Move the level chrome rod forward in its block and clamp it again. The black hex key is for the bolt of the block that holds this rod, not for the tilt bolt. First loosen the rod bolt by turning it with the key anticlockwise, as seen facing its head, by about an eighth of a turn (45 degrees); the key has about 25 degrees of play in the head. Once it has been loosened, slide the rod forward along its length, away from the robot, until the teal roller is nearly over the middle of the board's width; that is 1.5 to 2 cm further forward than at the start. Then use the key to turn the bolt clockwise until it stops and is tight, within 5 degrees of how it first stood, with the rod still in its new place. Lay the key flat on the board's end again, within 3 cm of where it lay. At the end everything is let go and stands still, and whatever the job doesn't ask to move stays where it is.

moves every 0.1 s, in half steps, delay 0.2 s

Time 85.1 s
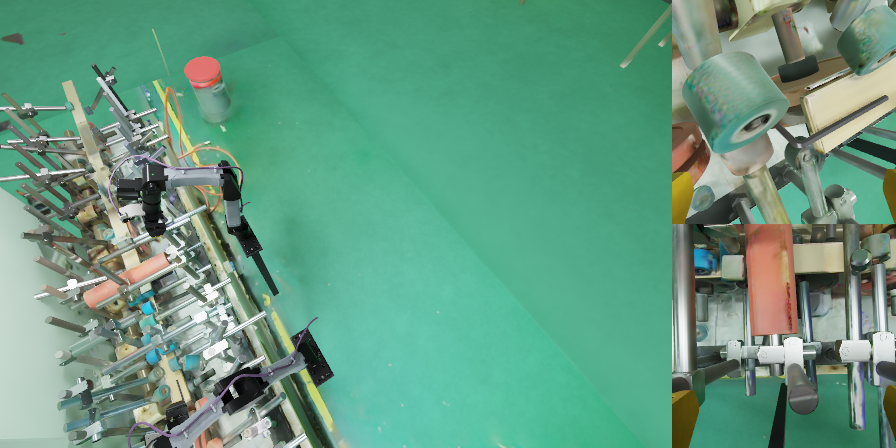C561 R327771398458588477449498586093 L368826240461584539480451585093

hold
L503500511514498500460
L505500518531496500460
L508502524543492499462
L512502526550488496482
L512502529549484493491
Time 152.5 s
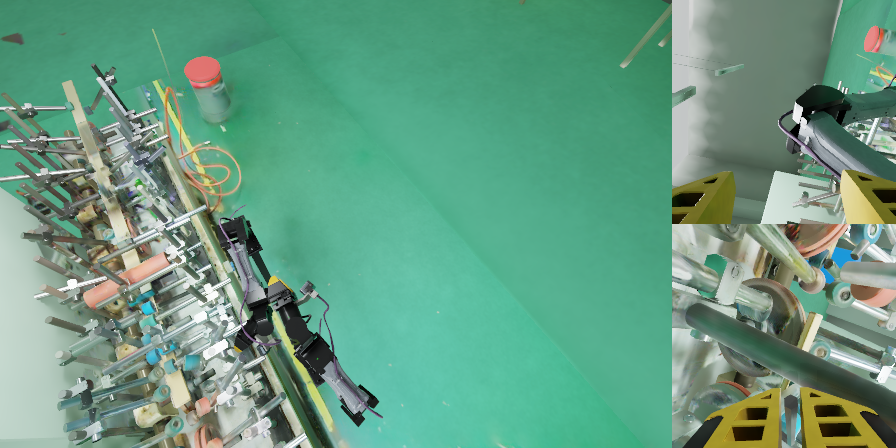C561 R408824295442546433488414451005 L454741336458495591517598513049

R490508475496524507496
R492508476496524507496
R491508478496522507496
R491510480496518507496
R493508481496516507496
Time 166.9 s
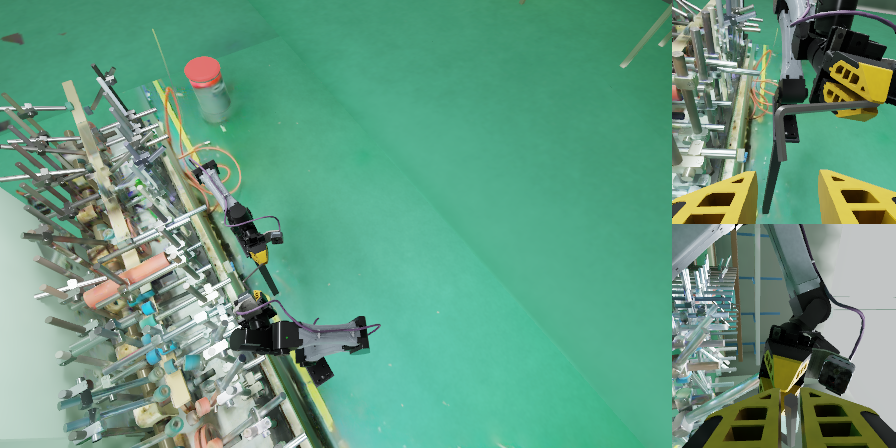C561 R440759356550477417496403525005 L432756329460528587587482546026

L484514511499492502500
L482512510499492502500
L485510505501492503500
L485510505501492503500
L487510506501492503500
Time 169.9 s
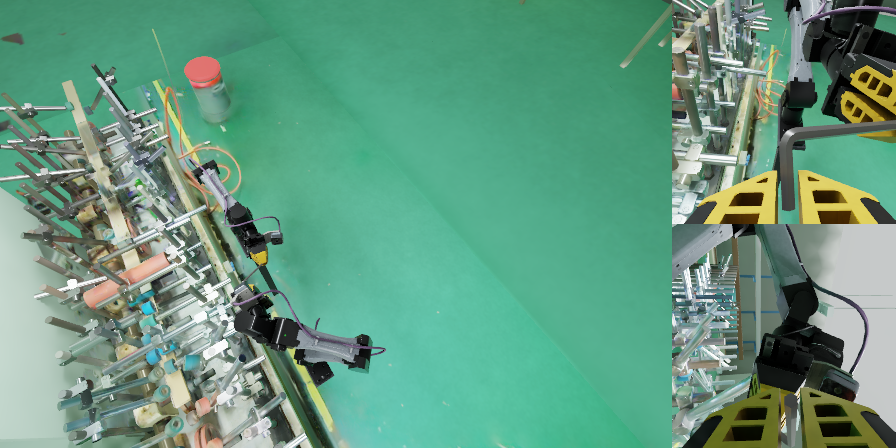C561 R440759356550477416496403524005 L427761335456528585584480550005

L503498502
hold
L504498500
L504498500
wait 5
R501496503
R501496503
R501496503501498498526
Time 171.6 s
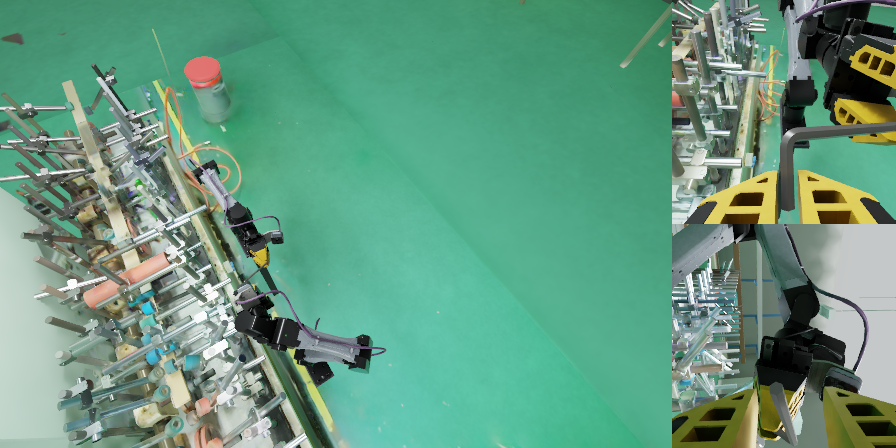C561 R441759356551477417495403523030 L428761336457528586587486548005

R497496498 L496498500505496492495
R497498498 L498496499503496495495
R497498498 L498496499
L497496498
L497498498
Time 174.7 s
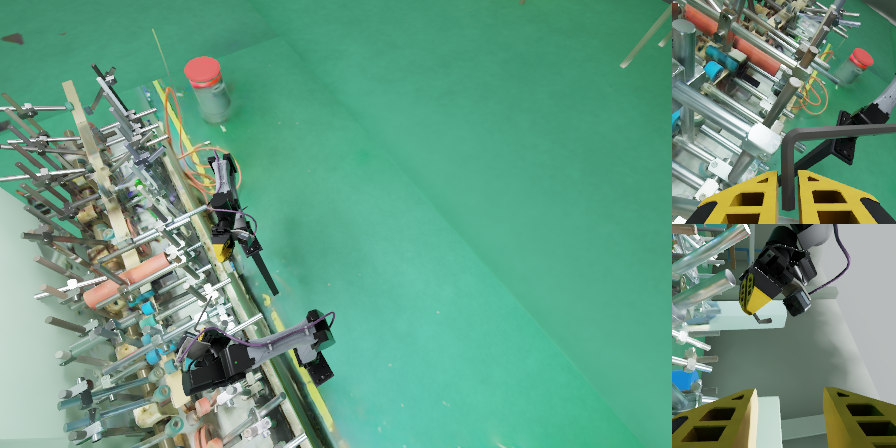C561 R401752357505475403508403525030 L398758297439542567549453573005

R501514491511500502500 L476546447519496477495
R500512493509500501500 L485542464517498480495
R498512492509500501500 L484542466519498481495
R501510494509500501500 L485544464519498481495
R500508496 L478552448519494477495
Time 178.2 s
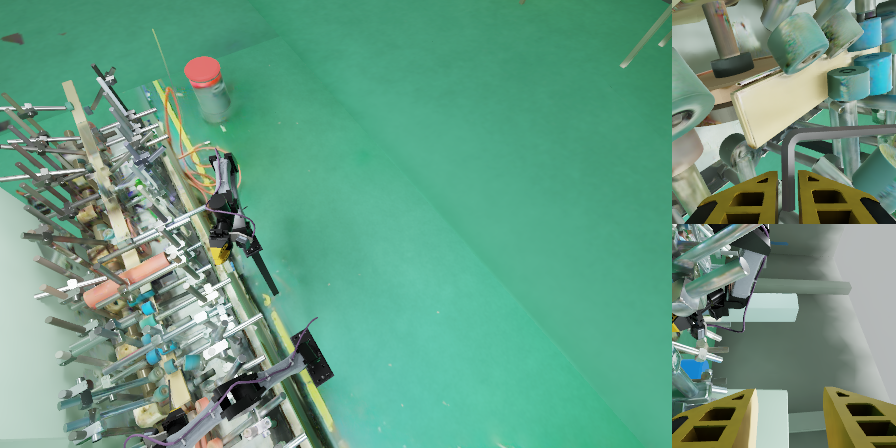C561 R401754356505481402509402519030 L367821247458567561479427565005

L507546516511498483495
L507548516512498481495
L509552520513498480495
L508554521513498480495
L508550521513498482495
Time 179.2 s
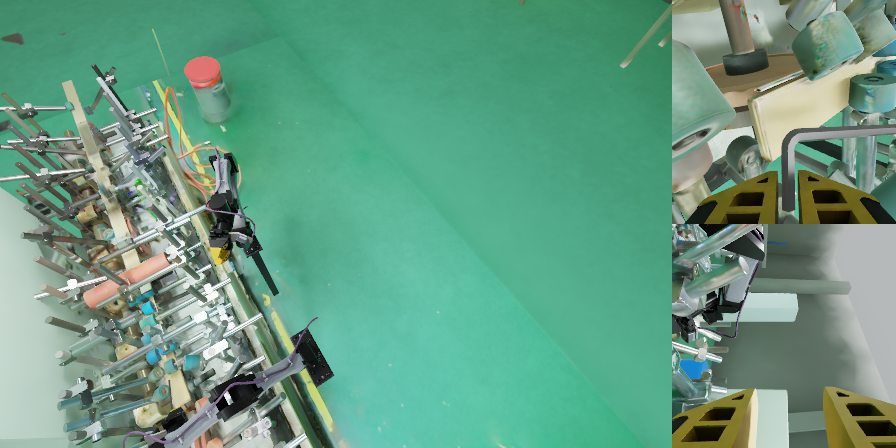C561 R401754356505481402509402519030 L365827247461570560473429565005

L514530518513500487495
L513528517512500489495
L513520517511500490495
L512510515510500492495
L510502514507500493495
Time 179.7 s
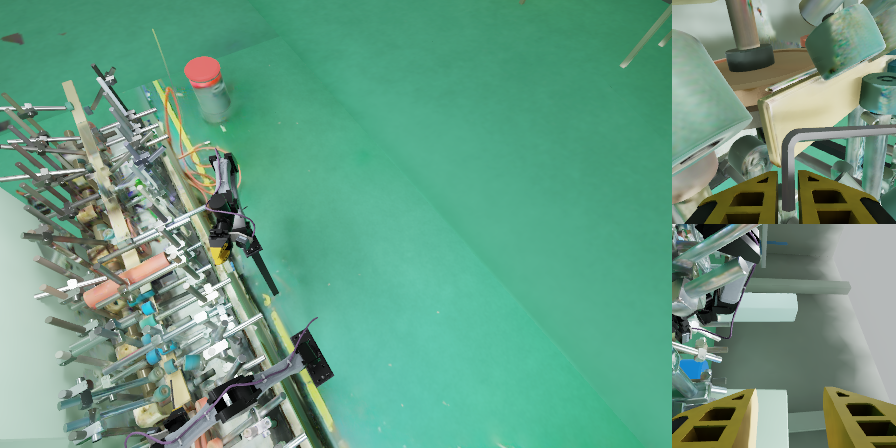C561 R401754356505481402509402519030 L366831248463570562471428563005

L510500511506500494495
L505500508
L504500505
hold
hold
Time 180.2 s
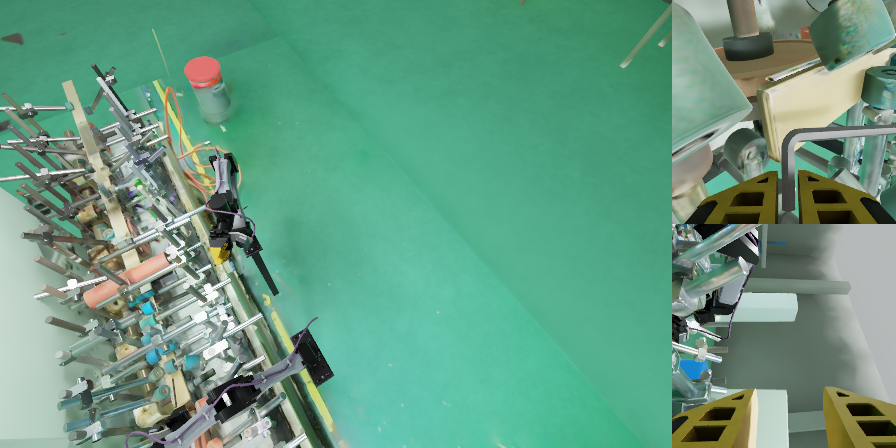C561 R401754356505481402509402519030 L367831249466569563469428562005

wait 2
L498504503501498503495
L496508507
L491510506
L479500499494498513495
L476496497492498516495
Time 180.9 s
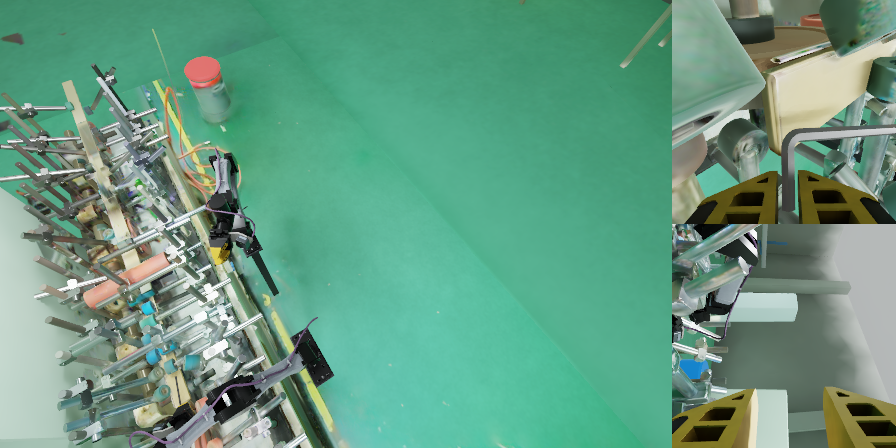C561 R401754356505481402509402519030 L369834252468568566465427558005

L475496494492498516495
L472486492488496519495
L476486492488496516495
L480488494487496513495
L481488497488496511495
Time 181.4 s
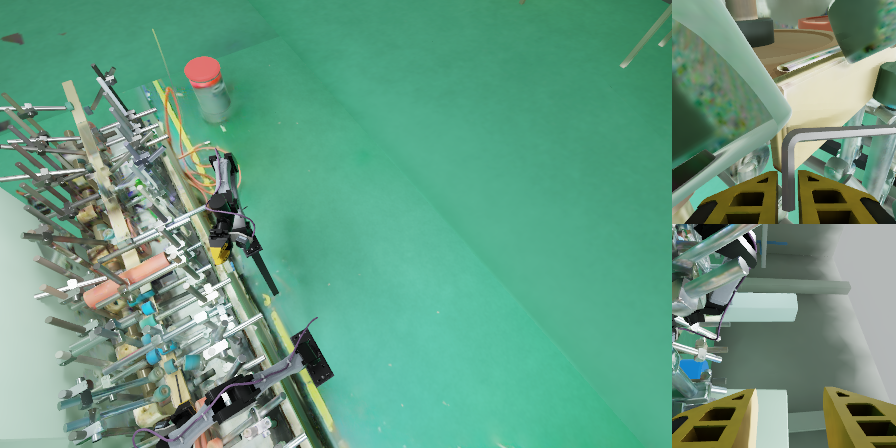C561 R401754356505481402509402519030 L367837253464566567467425556005

L481490497488496511495
L481492500489496510495
L481492500489496510495
L482496503487496509495
L483496501489498507495
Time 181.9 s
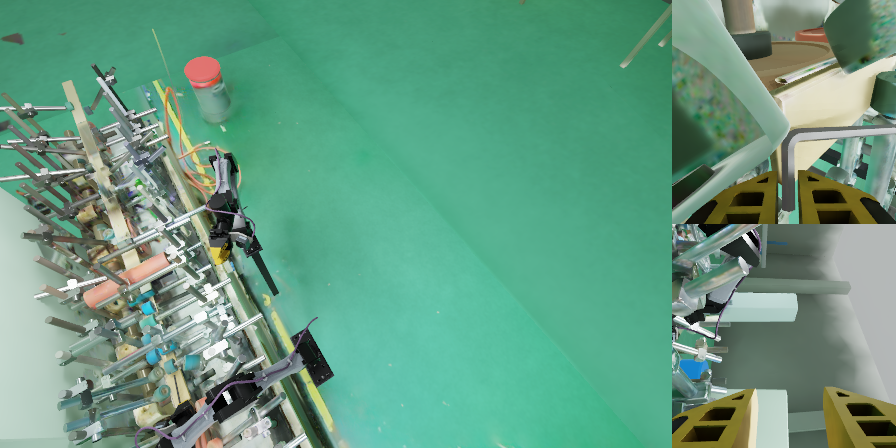C561 R401754356505481402509402519030 L366837253460564565468423556005

L486494500488500504495
L488494500488502504495
L489494498488502504495
L490494496489502503495
L490494496489502503495
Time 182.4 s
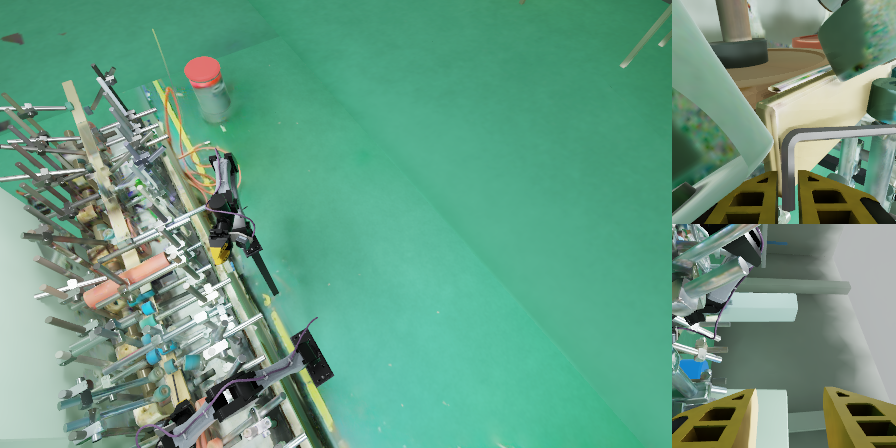C561 R401754356505481402509402519030 L365837254458564564468423556005

L493494496489500503495
L493494496489500503495
L493494496489502503495
L494494494491502504495
L494494494492502505495
L494494494495500504495
L494494494
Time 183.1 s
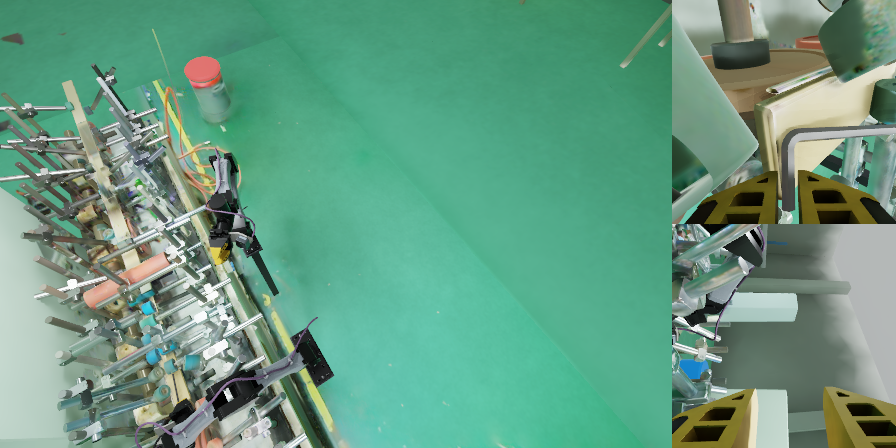C561 R401754356505481402509402519030 L365837254459566563468425558005

L496494495
L496494495
L495494497
L495496497500500504514
L497494498501500503506
L498496499
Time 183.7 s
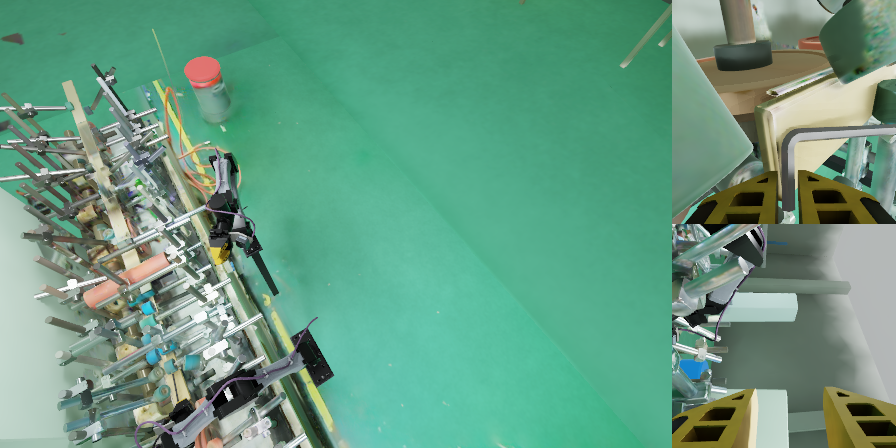C561 R401754356505481402509402519030 L365837254459567562468426559007

L501496498
L502494501
L502494501
L502494501
L502494501
L502494501
L502494501
L502494501
L501494503
L501494503
L500494504
L501496503
L501496503
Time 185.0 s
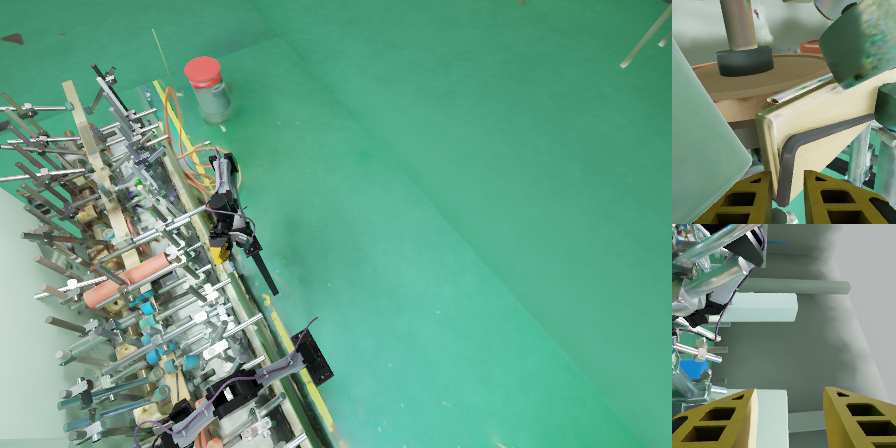C561 R401754356505481402509402519030 L364837254458567561469426560011

hold
L502502497
L500504496
L500504496
L500504496
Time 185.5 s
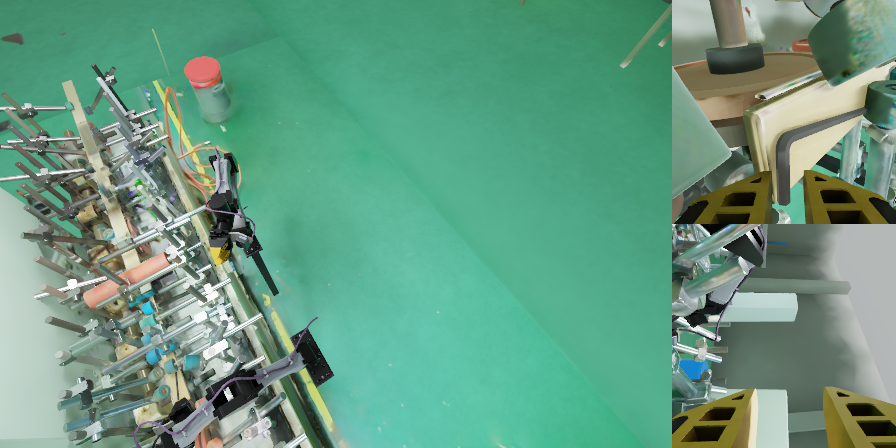C561 R401754356505481402509402519030 L364836255457565563470424558011

L500504496
L500504496
L500504496
L500504496
L500502496
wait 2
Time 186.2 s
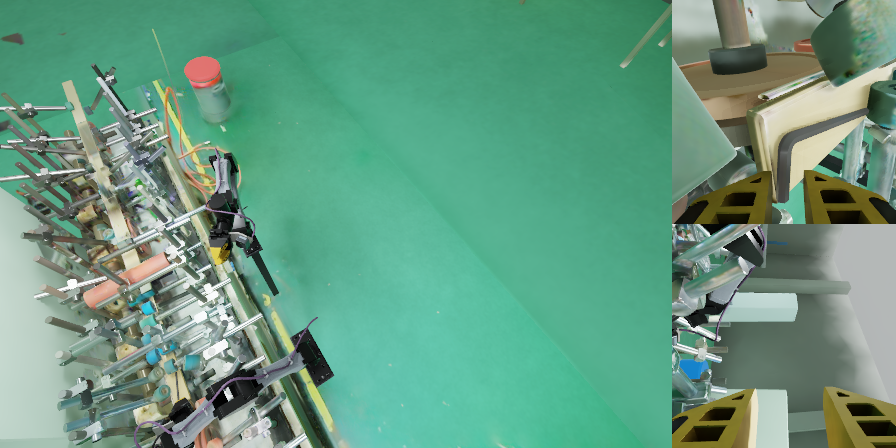C561 R401754356505481402509402519030 L364837254458566562470425559011

hold
hold
L503498499501502498505
L507494497500502496505
L508492495501504494500
L511498497503506492500
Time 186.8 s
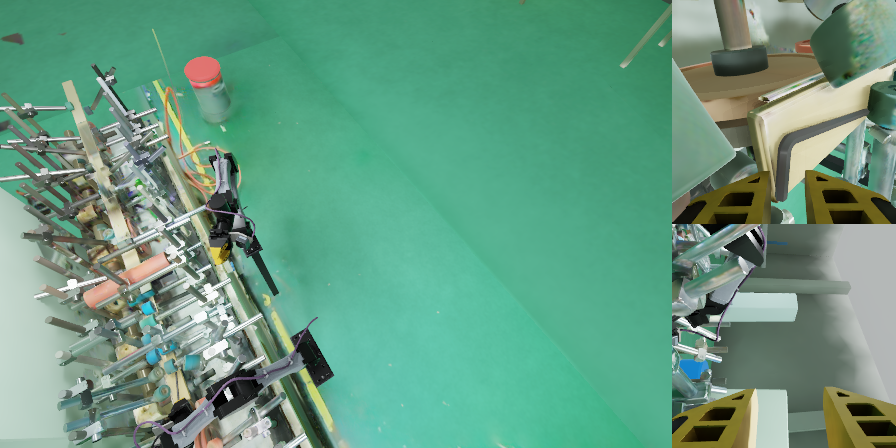C561 R401754356505481402509402519030 L364835254458567561471426560015

L515502498505506489500
L520514498507504485500
L523524498510504485500
L525532497510502485500
L526532493508500484500
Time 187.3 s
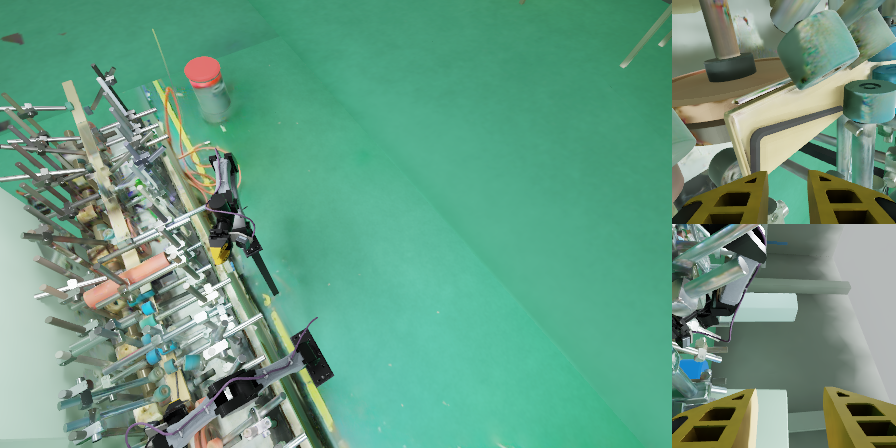C561 R401754356505481402509402519030 L363828253460568561474427563015

L522528491507500485500
L519526488506500487500
L518526490509500486500
L520528491509500486500
L521528489509498486500
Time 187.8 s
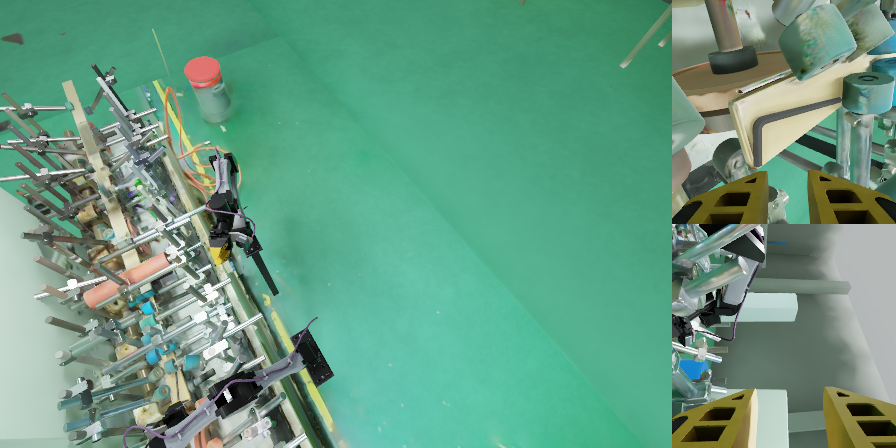C561 R401754356505481402509402519030 L364827251462569562473428564015

L522526491507498488500
L521526489507498488500
L519524488506498490500
L517522487507498493500
L519524488508498491500
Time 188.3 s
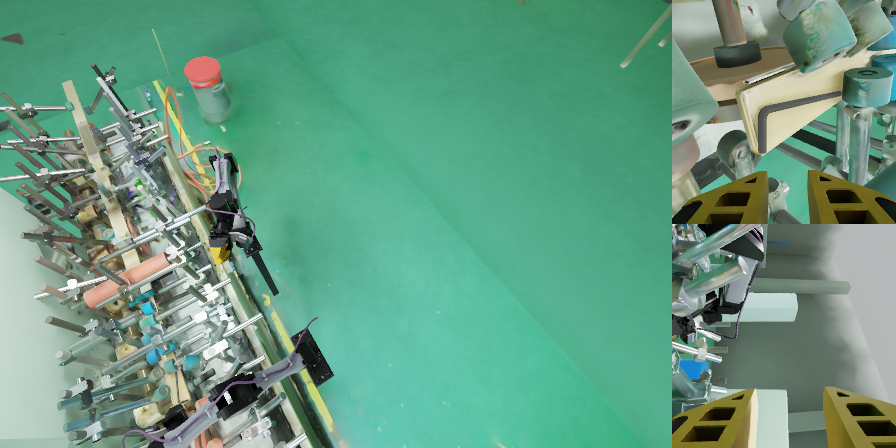C561 R401754356505481402509402519030 L366825249463569562472428564015

L518524490508498491500
L516522489507498493500
L517522492508498491500
L518520490508496491500
L516520489507496493500
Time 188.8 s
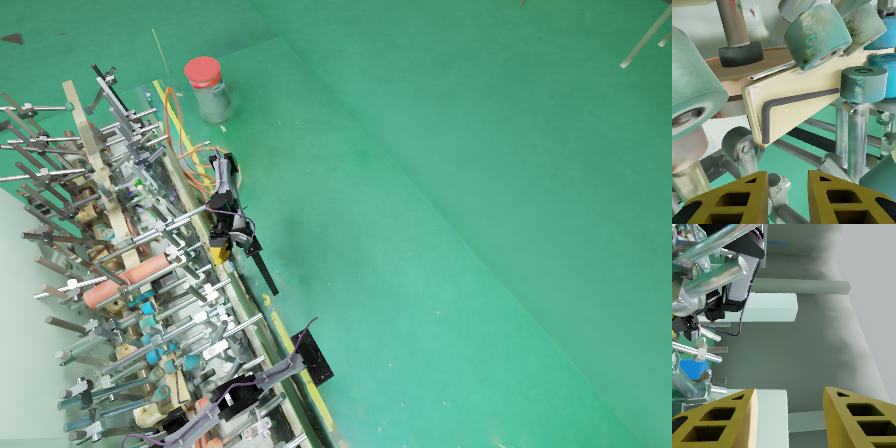C561 R401754356505481402509402519030 L367823247462569561473428564015

L516520489507496493500
L516516489507498493500
L517512487507498493500
L515514488507498493500
L514524492508498491500
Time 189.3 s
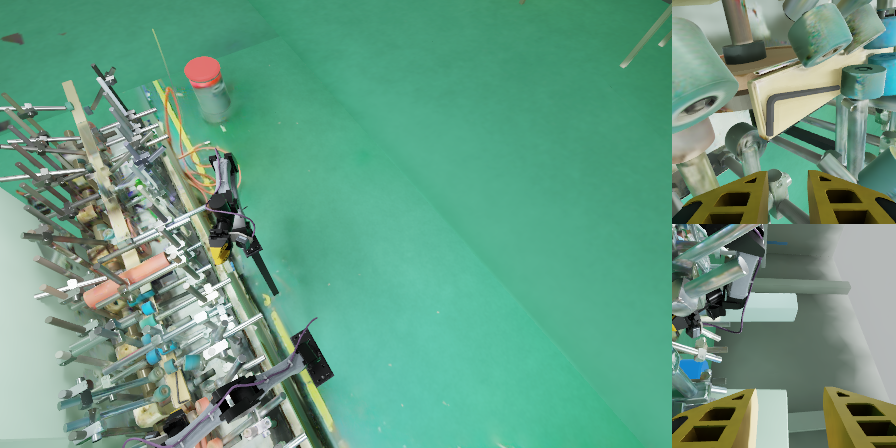C561 R401754356505481402509402519030 L369821245461569561472428564015

L513530499508498491500
L512534500509498489500
L512534500509498489500
L512534500508498491500
L510532499508498491500
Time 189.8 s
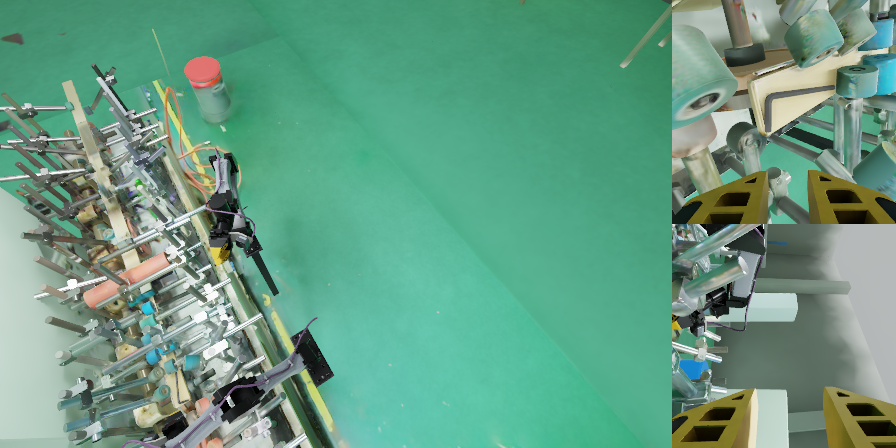C561 R401754356505481402509402519030 L369820244461569561472428564015

L507522500504498493500
L506514501503500495500
L505506503
L502504504
L502504504
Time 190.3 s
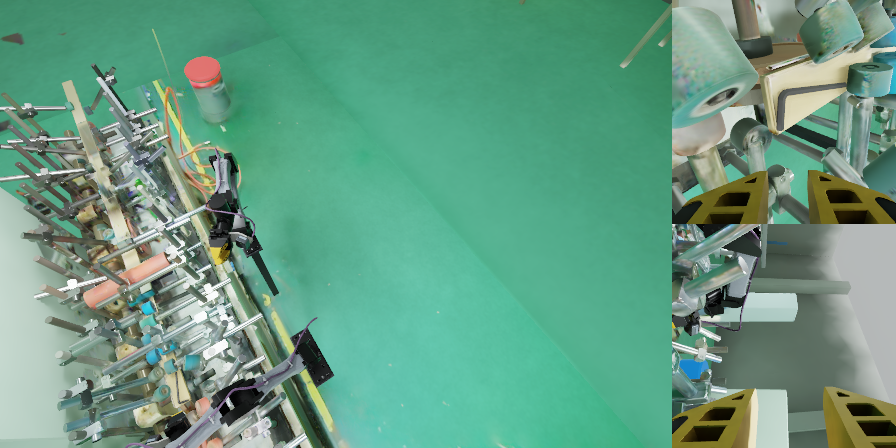C561 R401754356505481402509402519030 L370823244463569562470428562015

L501504503
hold
hold
hold
hold
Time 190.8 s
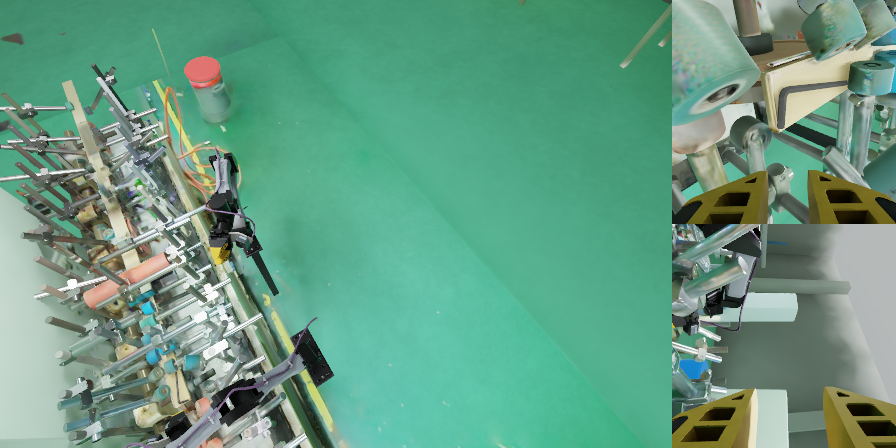C561 R401754356505481402509402519030 L370824244463569562469428562015

hold
hold
hold
hold
hold
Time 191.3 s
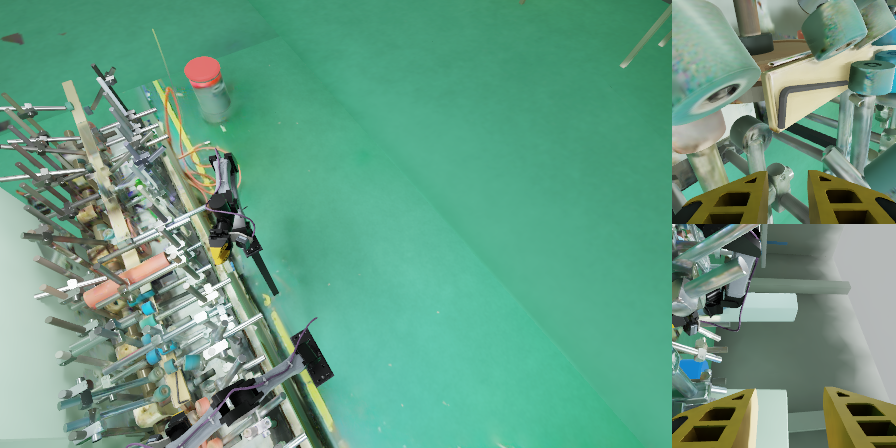C561 R401754356505481402509402519030 L370824244463569562469428562015

hold
hold
hold
hold
hold
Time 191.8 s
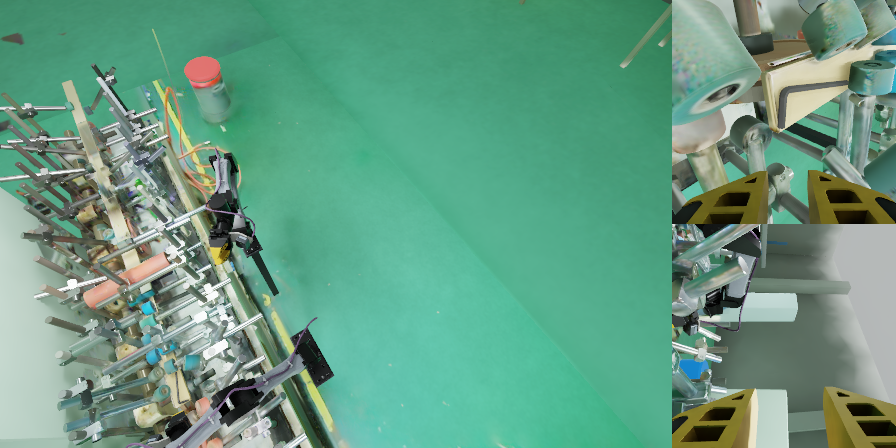C561 R401754356505481402509402519030 L370824244463569562469428562015

hold
hold
hold
hold
hold
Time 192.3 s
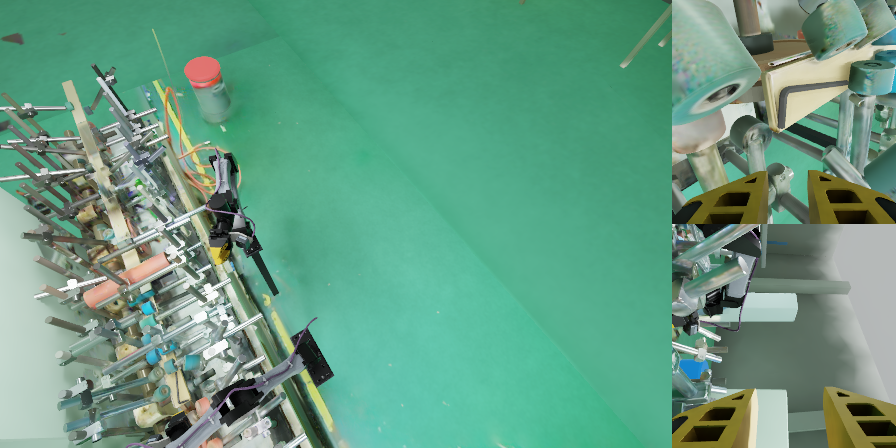C561 R401754356505481402509402519030 L370824244463569562469428562015

done
